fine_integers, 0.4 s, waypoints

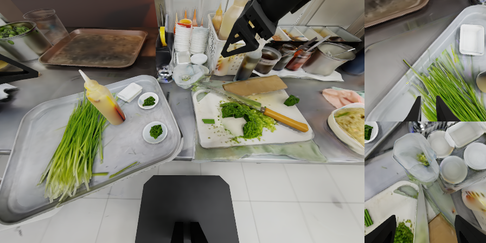R 535 -94 183, 29 44 -85, 89 -46 6, 61. L 457 395 163, 60 -27 -75, -43 -90 -1, 15. Base. Camera 218 27 340, 50 0 -86, 0 -100 0
53469,-9359,18304,-23923,-14921,-7255,6096,45652,39542,16257,27441,-6215,10373,1493,0,0,0

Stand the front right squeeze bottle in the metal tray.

56688,-22564,20163,-23323,-10656,-10869,6156,45638,39526,16228,27444,-6222,10357,1571,-1,1,1
